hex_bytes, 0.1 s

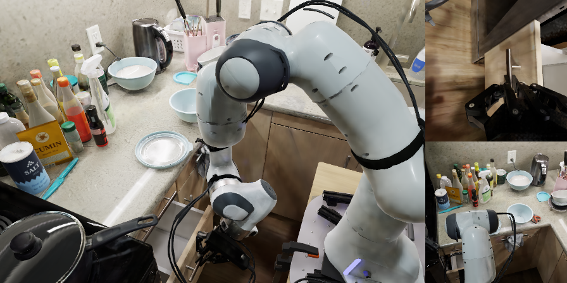R -39 879 445, -57 80 -18, -80 -48 36, 13. Camera 674, 0 65 76, 100 0 0

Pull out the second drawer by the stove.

8167787CC8527F2825FF4
